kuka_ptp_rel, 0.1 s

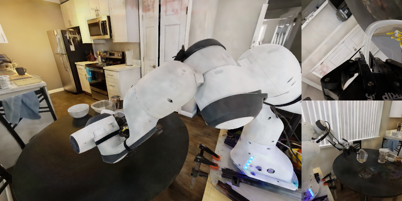R joints 67 66 -44 -85 -28 98 82, 593 123 174, 11 -97 -20, 66 22 -72, 13. Camera 138 585 564, 51 -76 -41, -83 -56 -1

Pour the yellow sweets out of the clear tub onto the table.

PTP_REL {A1 0.01, A2 1.60, A3 -0.16, A4 1.68, A5 -0.30, A6 -1.64, A7 -0.02}
GRIP(0.4)
